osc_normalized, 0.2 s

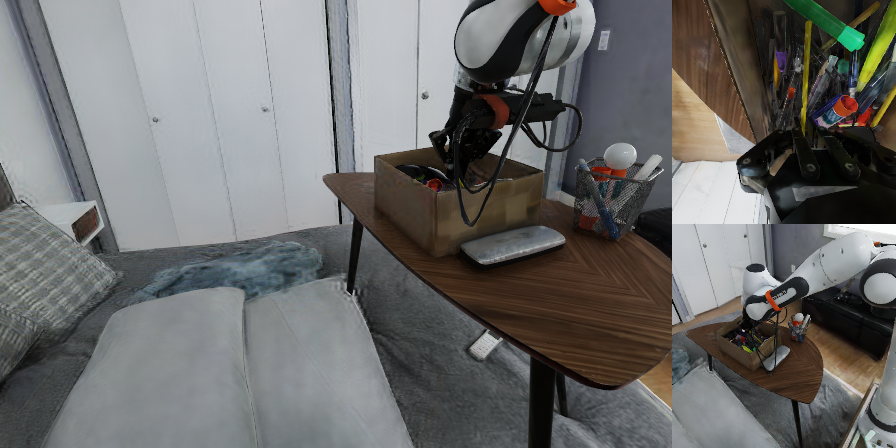R 659 45 76, 28 -1 -96, 7 100 0, 17. Camera 35 478 319, 87 -26 -42, -31 -95 -5

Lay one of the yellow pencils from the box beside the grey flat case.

[0.002, -0.001, 0.003, 0.000, 0.000, 0.000, 0.63]
